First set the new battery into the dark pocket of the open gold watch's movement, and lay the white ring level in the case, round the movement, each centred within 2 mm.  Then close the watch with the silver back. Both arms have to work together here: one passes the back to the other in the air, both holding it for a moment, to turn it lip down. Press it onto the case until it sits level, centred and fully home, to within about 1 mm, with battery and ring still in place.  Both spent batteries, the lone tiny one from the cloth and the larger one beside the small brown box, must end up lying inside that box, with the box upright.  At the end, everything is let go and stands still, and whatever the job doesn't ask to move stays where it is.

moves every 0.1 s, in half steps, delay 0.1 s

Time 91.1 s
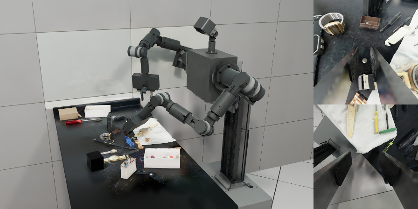C520 R486667726504599516403500526050e496574777 L459698673447576538558499581019e556661613

L500504500
L500504500
L500504500
L500504500
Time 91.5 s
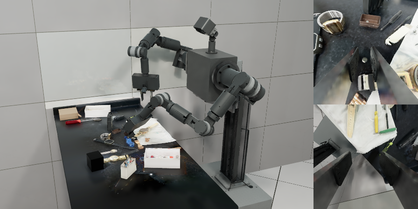C520 R486667726504599516403500526050e496574777 L459699673448576538558499581019e556662614

L500504500
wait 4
L500504500
L500504500
L500504500
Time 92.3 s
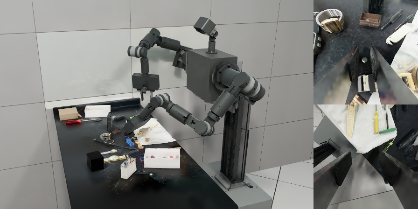C520 R486667726504599516403500526050e496574777 L459700673447576538558499581019e556662614

L500504500
L501506498
hold
L500504500
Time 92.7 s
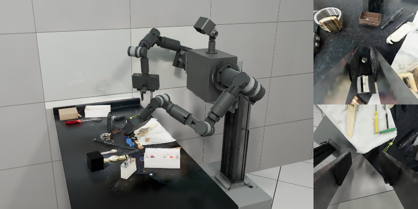C520 R486667726504599516403500526050e496574777 L459700673447576538558499581019e557663614

hold
L500504500
L500506500
L502506501
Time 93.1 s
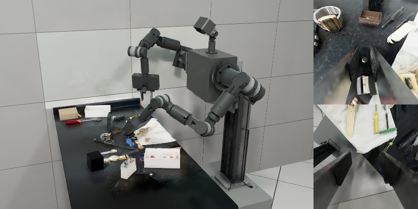C520 R486667726504599516403500526050e496574777 L459701673447576538558499581019e557663614

hold
hold
hold
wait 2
L500500500498498499490
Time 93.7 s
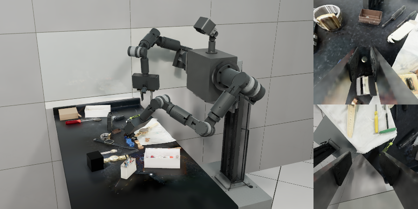C520 R486667726504599516403500526050e496574777 L459701673447576538558499581019e557663614

L500500500498498499490
hold
hold
hold
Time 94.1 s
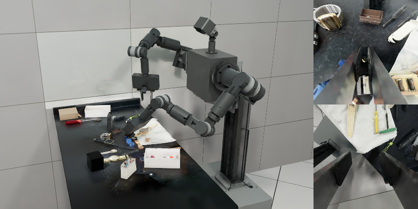C520 R486667726504599516403500526050e496574777 L459701672447576537557500582010e556663614

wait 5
L500490500
L500480500
L494462504500504500500
L490446509
L478456520500506500500
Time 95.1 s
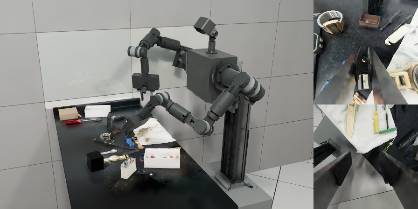C520 R486667726504599516403500526050e496574777 L458695673448577538559500581010e554659615

L469474531500510500500
L461486541500510500500
L455494547500510500500
L455496547499512502500
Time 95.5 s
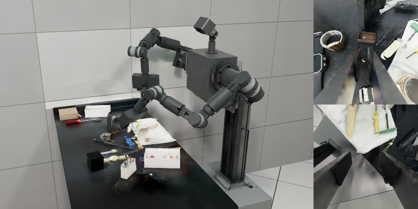C520 R486667726504599516403500526050e496574777 L450692681452577541565500576010e547650621

L458496544499510502500e467438537
L467502537500508500500e471442532
L472506530500508500500
L482516521
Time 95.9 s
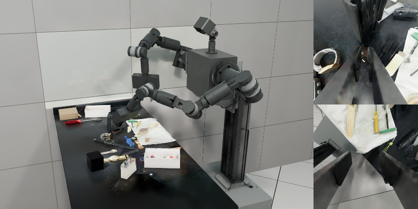C520 R486667726504599516403500526050e496574777 L443693689454577544570501571010e541641628

L489518513
L495522507
L497520501
L499514502e497492497
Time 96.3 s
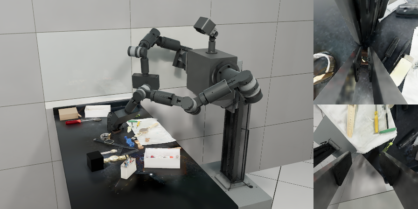C520 R486667726504599516403500526050e496574777 L441697690454577544570501571010e540638632

L500510500e498492495
L499504497
hold
hold
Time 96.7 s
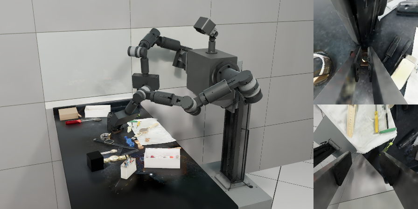C520 R486667726504599516403500526050e496574777 L442698691454577545570501571010e540638632

hold
L499500502500502500506
L500500500500502500506
hold
hold
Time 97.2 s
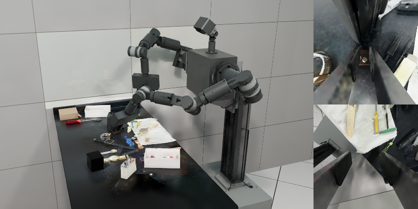C520 R486667726504599516403500526050e496574777 L441698691455577545571501571015e540638632

hold
hold
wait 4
L500492500
L500482500
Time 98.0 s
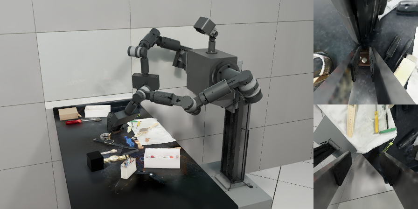C520 R486667726504599516403500526050e496574777 L442698691455577545571501571015e540637632

L503474497
L507468494
L516464487
L522462480
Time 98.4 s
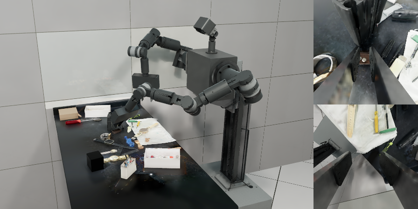C520 R486667726504599516403500526050e496574777 L443691690455577545571500571015e541638628

L532472471500500500535
L540478466500500500535
L546482457498500499513
L548480456
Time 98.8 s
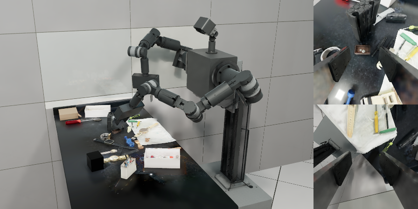C520 R486667726504599516403500526050e496574777 L451685683455577545571500571050e544642617

L550480457e530534454
L550482457e532536461
L539486465
L529490474
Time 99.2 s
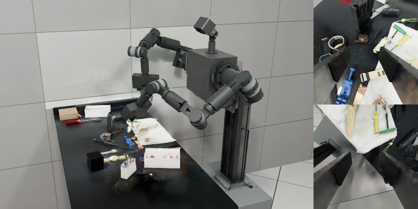C520 R486667726504599516403500526050e496574777 L461681675455577545571501570050e549647608

L519492484
L513496488
L507498494e506512502
Le502512505
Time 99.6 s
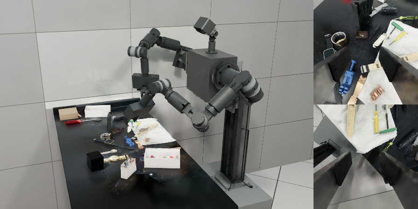C520 R486667726504599516403500526050e496574777 L464680672455577545571501571050e551648605

hold
hold
hold
hold
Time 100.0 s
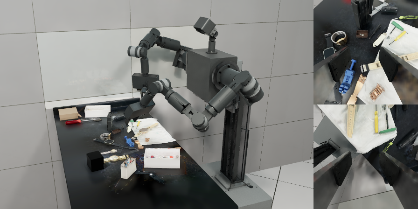C520 R486667726504599516403500526050e496574777 L464680672455577545571500571050e551649606

hold
hold
hold
hold
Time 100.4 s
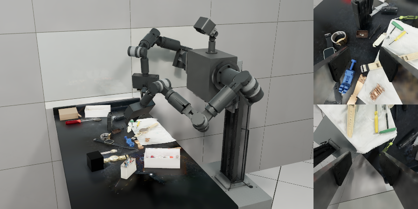C520 R486667726504599516403500526050e496574777 L464680672455577545571501571050e551649606

hold
hold
hold
hold
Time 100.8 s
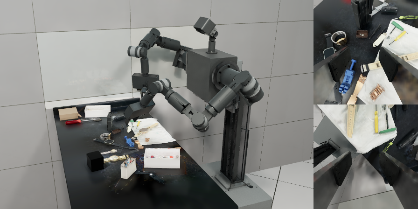C520 R486667726504599516403500526050e496574777 L464680672455577545571501571050e551649606

hold
hold
hold
hold
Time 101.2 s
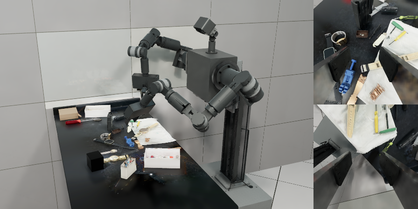C520 R486667726504599516403500526050e496574777 L464680672455577545571501571050e551649606

done
